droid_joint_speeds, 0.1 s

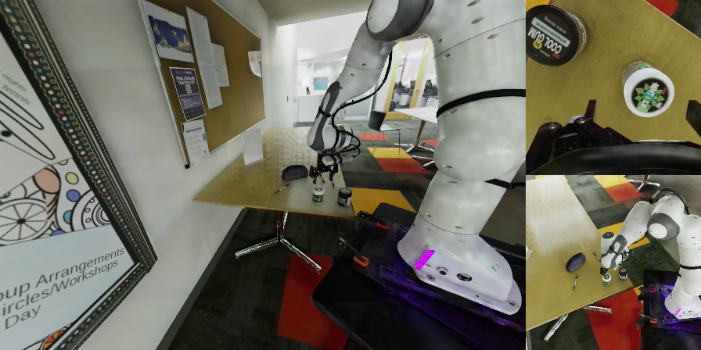R joints -11 21 -13 -139 13 161 -7, 443 -207 119, 1 1 -100, 49 87 1, 90. Camera 58 556 590, 66 -60 -45, -69 -72 -7

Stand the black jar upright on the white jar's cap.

[-0.15, -0.20, -0.12, -0.22, -0.04, 0.02, -0.25, 0.00]
